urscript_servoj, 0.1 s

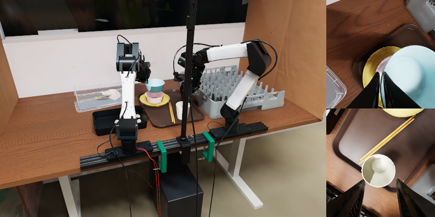R joints 38 68 52 -55 0 1, 202 -97 138, 25 20 -95, 60 -80 0, 50. L joints -18 122 100 -38 19 10, 488 39 122, 36 -45 -82, -58 -79 18, 6. Camera -823 367 688, 83 -27 -49, -31 -95 0
servoj([0.6686, 1.1922, 0.9091, -0.9557, -0.0060, 0.0088]) # right
rq_move(116) # right
servoj([-0.3180, 2.1244, 1.7367, -0.6572, 0.3345, 0.1780]) # left
rq_move(239) # left

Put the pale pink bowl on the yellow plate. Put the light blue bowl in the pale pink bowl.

servoj([0.6686, 1.1912, 0.9091, -0.9557, -0.0060, 0.0088]) # right
rq_move(104) # right
servoj([-0.3184, 2.1195, 1.7260, -0.6551, 0.3289, 0.1751]) # left
rq_move(255) # left
